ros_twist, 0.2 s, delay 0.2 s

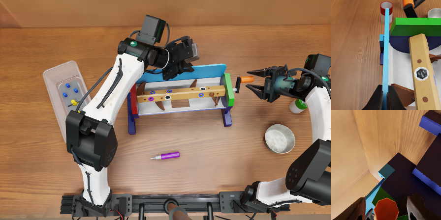R 384 -255 204, 50 67 -55, -71 -5 -70, 45. L 412 -50 236, 6 -79 -61, -100 -6 -2, 5. Camera 29 40 917, 33 -1 -94, -2 -100 1

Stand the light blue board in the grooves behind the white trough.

right_twist: {linear: {x: -0.119, y: -0.081, z: 0.111}, angular: {x: -0.29, y: -0.19, z: 0.25}}
right_gripper: {position: 0.045}
left_twist: {linear: {x: 0.000, y: 0.001, z: -0.002}, angular: {x: 0.02, y: 0.00, z: 0.00}}
left_gripper: {position: 0.030}
